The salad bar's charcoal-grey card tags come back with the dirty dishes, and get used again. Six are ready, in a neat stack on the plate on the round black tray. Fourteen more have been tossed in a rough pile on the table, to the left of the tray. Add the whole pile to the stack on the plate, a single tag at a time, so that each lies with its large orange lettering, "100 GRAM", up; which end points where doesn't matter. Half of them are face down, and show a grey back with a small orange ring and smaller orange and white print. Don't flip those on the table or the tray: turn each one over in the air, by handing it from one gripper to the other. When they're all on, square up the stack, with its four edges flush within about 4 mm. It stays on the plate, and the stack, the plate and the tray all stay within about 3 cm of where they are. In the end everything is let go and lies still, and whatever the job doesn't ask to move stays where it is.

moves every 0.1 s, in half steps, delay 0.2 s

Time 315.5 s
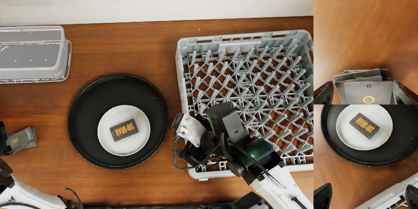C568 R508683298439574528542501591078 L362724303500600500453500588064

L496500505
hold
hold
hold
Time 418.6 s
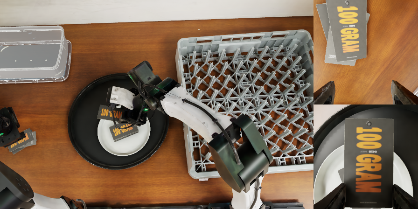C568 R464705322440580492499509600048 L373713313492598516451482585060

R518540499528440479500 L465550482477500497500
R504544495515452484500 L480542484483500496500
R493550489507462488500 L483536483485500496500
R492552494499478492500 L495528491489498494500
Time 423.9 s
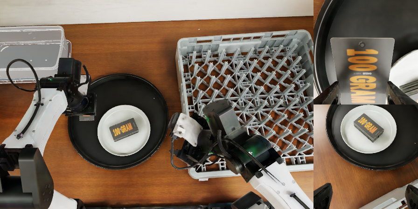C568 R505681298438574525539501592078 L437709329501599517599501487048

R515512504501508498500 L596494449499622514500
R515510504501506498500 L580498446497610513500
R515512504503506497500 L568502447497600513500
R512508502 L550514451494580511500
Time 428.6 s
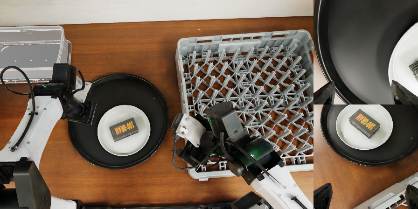C568 R508683298439575528542501591078 L425707325499599516600501500060

L356510512506366487500
L354512506506366487500
L350514492507364488500
L347518479507362488500
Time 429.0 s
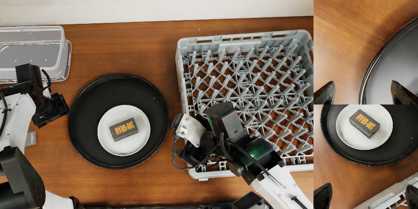C568 R508683298439575528542501591078 L403709324495599514577495563060

L351522467506368489500
L355526460505374491500
L373530457502392491500
L386534454501406493500
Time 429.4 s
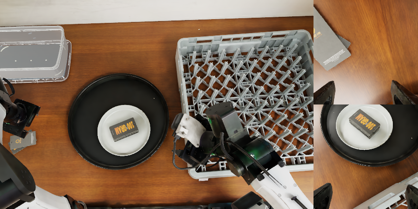C568 R508683298439575528542501591078 L380712317493599510520491598060

L416542463498434493500
L439550471493456492500
L466552485491476492500
L478552492491486492500
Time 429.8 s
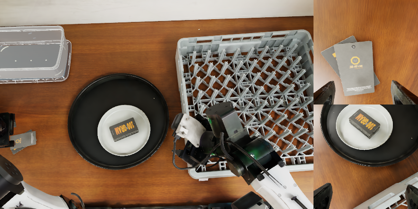C568 R508683298439575528542501591078 L368719308495600505481494598060

L489542501491496495500
L492536507493502497500
L489526507
L487522507
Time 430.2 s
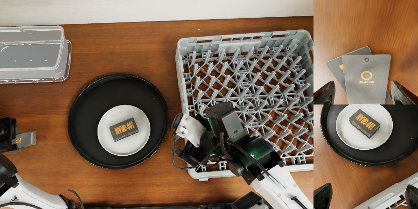C568 R508683298439575528542501591078 L369725306500600500478500598060

L485516509
L487516507
L488516506
L488516506
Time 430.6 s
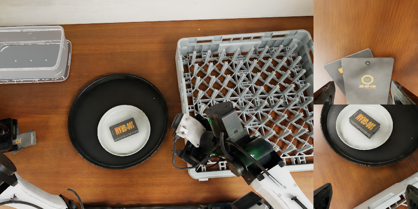C568 R508683298439575528542501591078 L369726306500600500478500598060

L488516506
L488516506
L489510504
L489502507
L492502504
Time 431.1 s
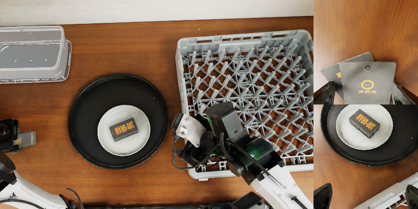C568 R508683298439575528542501591078 L368728307501600499478501598060

L494502501
L496502499
L496502499
L496502499
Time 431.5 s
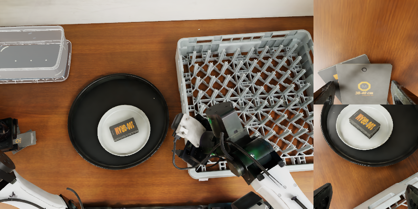C568 R508683298439575528542501591078 L367728307501600499478501598060

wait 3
L498502499498500499486
L498502499498500499486
L501502498500500497493
L506502499
L506502499
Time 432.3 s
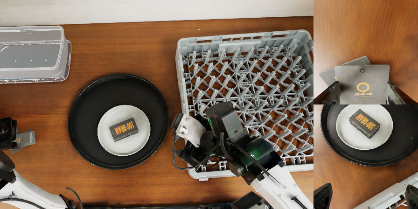C568 R508683298439575528542501591078 L367728307500600499479501598049

L506502499
L506502499
L506502499
L506502499
L506502499
L506502499
L506502499
L506502499
L506502499
R495498503499502504500 L506492499503498500500
R489496507497504507500 L504482501504498501500
R477492515492508517500 L504454501509498508500
R468490520484514523500 L504426501516498513500
R453482526474518535500 L520390511532500518500
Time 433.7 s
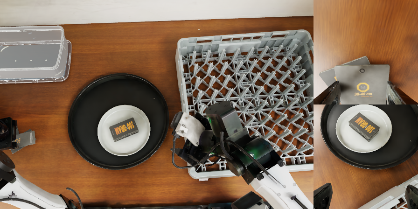C568 R506682300437572529543502590078 L366727307499600499479501598049

R442478530465520544500 L537366517543500520500
R436472531456520552500 L564370529553502514500
R433470528449520554500 L585384538557504505500
R434466521442516556500 L606402537559508497500
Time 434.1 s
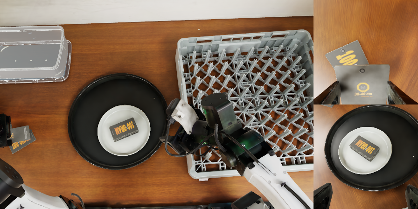C568 R496678307425560529548520585078 L368710310487598518481480596049

R435466517438510555500 L614412533560510489500
R437468511432504553500 L621416528559514484500
R442470508429500550500 L626420525559518481500
R448470501427494546500 L631426516559522478500
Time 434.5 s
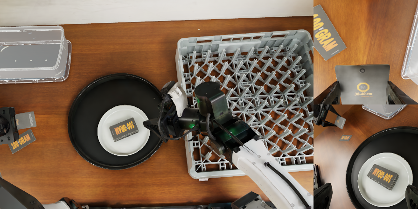C568 R485672314411540522542552574078 L382695317487587548488451586049

R451470497426490543500 L635430508556526476500
R455476489426482538500 L638434498554530474500
R459482484425478532500 L640438492551534475500
R463490475424472524500 L642446481547538474500
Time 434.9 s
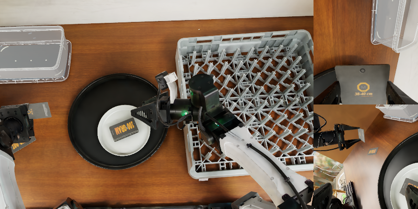C568 R477667316403521509522580555078 L399683320498568573495427568049

R465494470424468518500 L641450472545542472500
R470496463427466513500 L638458463543546473500
R470500458430462507500 L639464453540548473500
R469508446430458500500 L638472444534552474500
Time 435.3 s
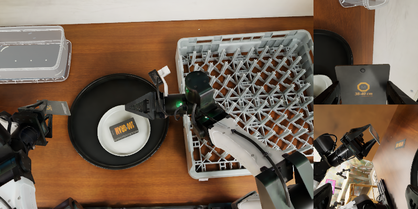C568 R472666315401506492504596529078 L418674318518546587500411546049

R468516441431458493500 L634478436533554475500
R459510433444464490500 L626484430530556478500
R450504429455470489500 L618496423525556479500
R448498434471482492500 L599500431518550481500
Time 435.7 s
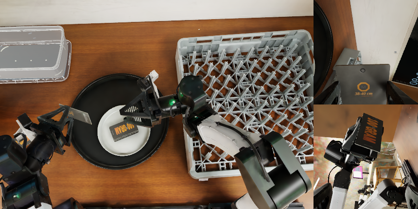C568 R467669307404499472499600500078 L437668311542524588503403525049

R451494450483492496500 L582504437513544484500
R460494467491500498500 L560508451507534488500
R466494478496504499500 L545510460505526491500
R473496489498506499500 L532508470503520493500
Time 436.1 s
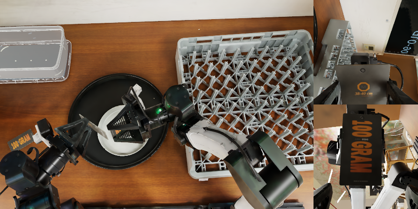C568 R461668296408498461503599488078 L449667303560512579502401514049

R478494492498508499500 L522508476501514493500
R484492497502508501500 L518510481499510494500
R488490498503506503500 L514510483498508496500
R491490498503506503500 L511510486498506496500
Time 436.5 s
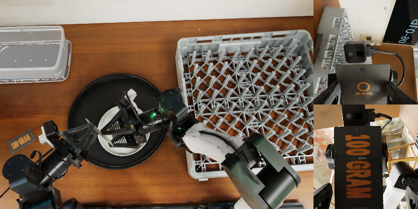C568 R458669294408499462505599486078 L452667301565510575501401512049

R491490498 L511508486500506497500
R491490498 L510508488500506497500
R493490497 L508508491
R494490498 L505506494
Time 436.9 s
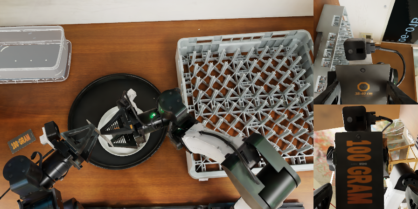C568 R458669294407499463504599486078 L453667300566509575501401511049

R497490497 L503504497
R498492499
R500496497
R500500500
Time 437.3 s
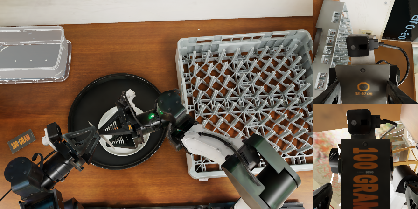C568 R457668294407498464503599487078 L453668299567509573500401512049

hold
hold
R501500498500498500466
R501500498500498500466
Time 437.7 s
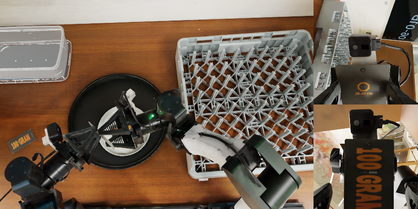C568 R457668294407498464503599487078 L453668299567509573500401512049

R501500498500498500484
hold
hold
hold
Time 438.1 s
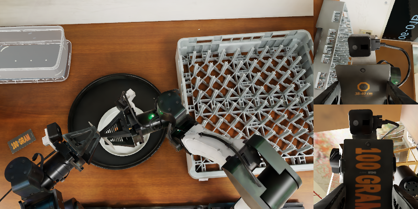C568 R457668294407499464503599487048 L453668299567509573500401512049

R500498500500500500507 L500500500500498500512
L500500500500498500512
L497500497502496501507
L494500498503496503500
R507500508500502500500 L484498497507488503500
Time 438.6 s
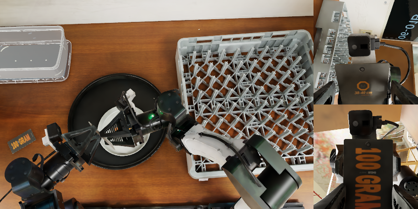C568 R457668294407499464503599487048 L453668299567509573501401511060

R511500514500506500500 L476498498511480506500
R503506528510510500500 L451496519497468503500
R496512540520514501500 L428494542481456498500
R485520557538520500500 L407494558471448495500
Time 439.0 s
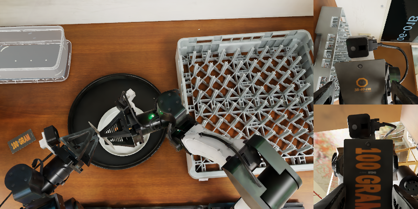C568 R457668294406499465504599488048 L451668298562507578502400508060

R474518574554524503500 L394480564470444499500
R468524584570524503500 L386488562466442501500
R466536590577524498500 L380496560463442504500
R470550589582520491500 L375508553462444505500
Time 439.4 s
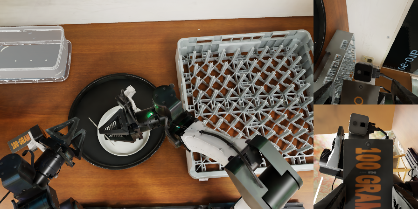C568 R454671300404507471506600504048 L437670307541523588490405530060

R472554585584516488500 L369514548458446507500
R477554579588508486500 L368524540455448508500
R481556575589502482500 L368526532456452510500
R487560567589494476500 L369534522454454512500
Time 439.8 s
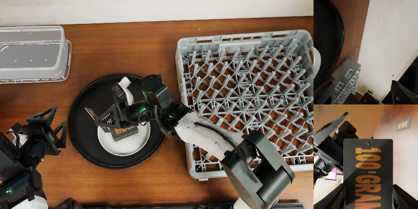C568 R450679310404523483515592537048 L420676315519547586477417551060

R491562562588490474500 L369540515452456512500
R497562554587480472500 L370548505449460513500
R501564550584476470500 L372552499447462514500
R507564542582468469500 L374554493446466516500
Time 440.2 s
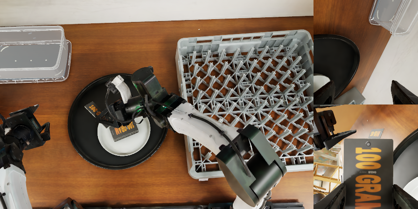C568 R450687316410543490525568569048 L402688317504572569462437568060

R511562537578462468500 L378560486445470514500
R513560528572456465500 L378566476443472513500
R514560524569450466500 L380568467443474513500
R517558517563444466500 L388566466446480513500
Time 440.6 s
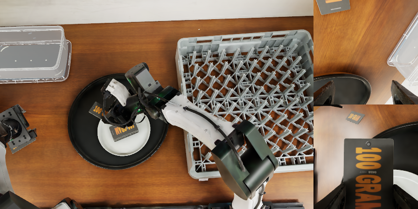C568 R453696320422562492520537591048 L386701315495590543452460578060

R521558512559440465500 L394566466449484513500
R525556507552436467500 L410560474458488507500
R526554503546434468500 L424558480465490505500
R524552502538438472500 L447550486476494501500
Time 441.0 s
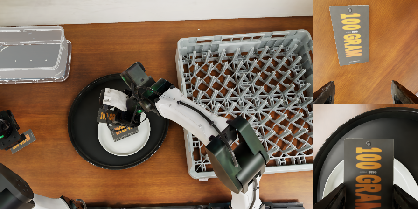C568 R459702319438578490497510599048 L373714311492598516444483581060

R520550501531442474500 L469546488480498499500
R514554499519454479500 L480538489484500497500
R508562496511464483500 L483530492488500498500
R505562497501478486500 L494524498493502497500
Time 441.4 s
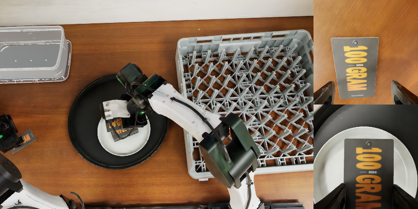C568 R463708318453587487469498595048 L370724308496600504442494582060

R503560497497488487500 L506522505495502493500
R498546499496494492500 L505518504495502493500
R497536500495498493500 L502514504
R496528499495498496500 L499508504
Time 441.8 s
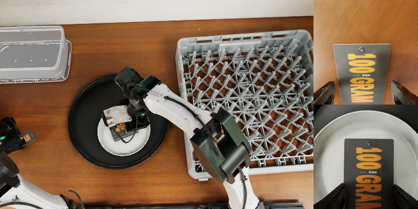C568 R464714317460590484461499592048 L371727307499600501442498582060

R494526501495500496500 L496504505
R494522501 L496504505
R496522502 L496504505
R494522501 L496504505
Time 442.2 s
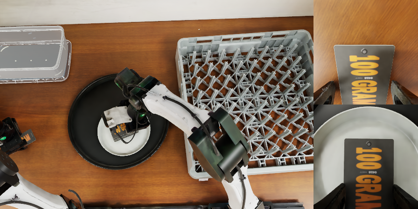C568 R465715317460590483460500592048 L371728307499600501442499582060

R494522501 L496504505
R498518499 L496504505
R498510499 L499504502
hold
hold
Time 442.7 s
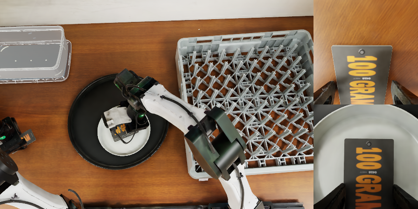C568 R464718317461590482460502592048 L370728308500600500442500582060

hold
hold
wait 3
R500500500500500500519 L501502498500502500486
R500500500500500500519 L503504500500502500486
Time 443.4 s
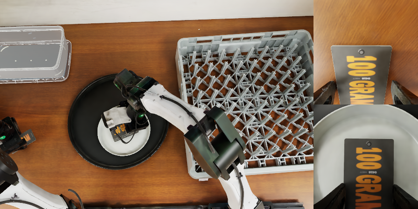C568 R464718317461590482460501592048 L370728308500600500442500582060

R500500500500500500510 L503504497500500500493
L503504497
L504504498
L503504497
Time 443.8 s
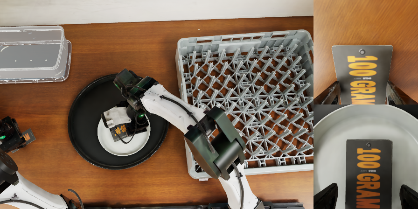C568 R464718317461590482460501592066 L370728308500600500443500582049

L503504497
L503504497
L504504498
L504504498
L503504497
L503504497
R500490500502500501512 L503492497503500503500
R500480500503500503512 L503482497505500504500
R500454500507500508506 L507454501510506510500
R502428501511500512500 L512426504516512515500
R525390497513512516500 L537412530518544519500
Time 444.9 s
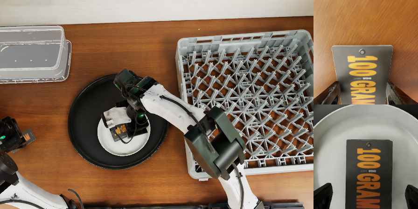C568 R464718317461590482460501592078 L371728307500600500443500582049

R548362492513524518500 L560412556518574522500
R581360483509540520500 L589432562511600519500
R602374482503552518500 L600446555505612517500
R621400472496562517500 L603452547502618517500
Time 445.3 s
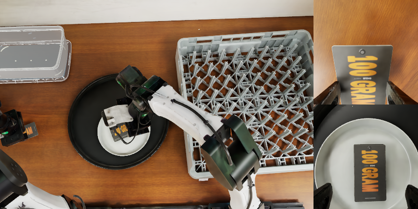C568 R468700315453588491467492594078 L380717315493599509472489595049

R625418462492568519500 L604452543503622518500
R630440448490572522500 L609456534503624518500
R631456443488574524500 L610458527503624518500
R615480444487570523500 L610460520503624518500
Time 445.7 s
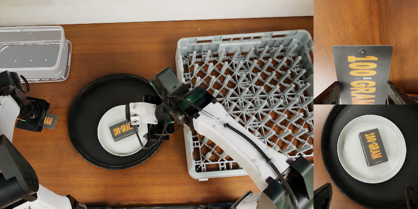C568 R487685309443582508499490599078 L398713325495599514535489593049

R599498451485564521500 L610462514503624518500
R572512465486550517500 L610464507505624517500
R554520477488538511500 L610466501505624517500
R532518490492526507500 L609466493506624518500
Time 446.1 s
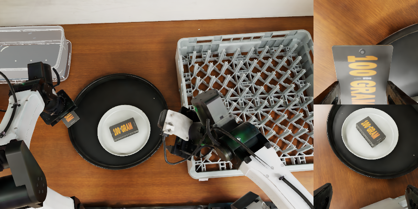C568 R503681300438575523531496595078 L419711328498599514586494551049

R522516495495518503500 L608468487507626516500
R518512499499512502500 L605470482507626516500
R517512501500508500500 L604472476507624516500
R514512501500508500500 L599478470506622515500
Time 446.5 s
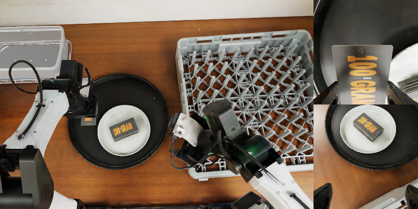C568 R506681298438574525539501592078 L438710327502599514599500487049

R514512501501506498500 L593478465507618513500
R513512500501506498500 L577484465506606512500
R512508502 L567486464504596511500
R509504502 L548498469500576510500
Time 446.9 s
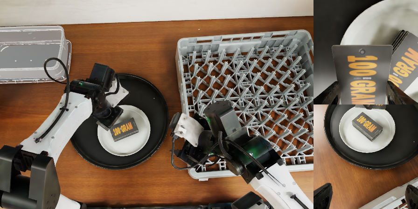C568 R506682298438574526541501591078 L456710322504599511572505431049

R504504501 L535510472495562509500
L514524480491538508500
L501534486488520508500
L493528489492508507500
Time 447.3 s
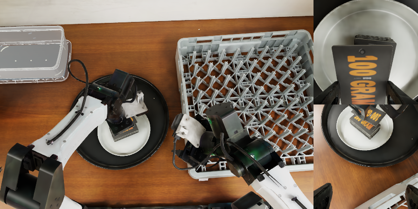C568 R507683298439574528542500591078 L463712318503600506544504410049

L495520491493504505500
L495508493
L497504495497502503500
L495500496
